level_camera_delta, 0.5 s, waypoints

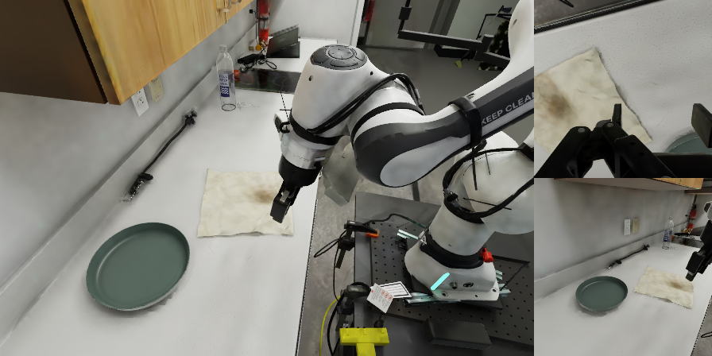R 38 463 427, -16 98 12, -43 4 -90, 65. Camera 870, 0 66 75, 100 0 0

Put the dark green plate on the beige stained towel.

R417545530479515503471
